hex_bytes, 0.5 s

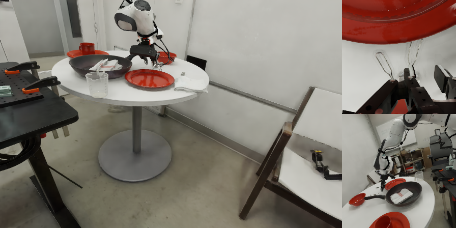R -96 288 1033, 8 86 51, -98 -3 21, 34. Camera 336, 6 52 85, 99 -11 0

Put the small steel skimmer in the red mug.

8298008347FC8088029CF
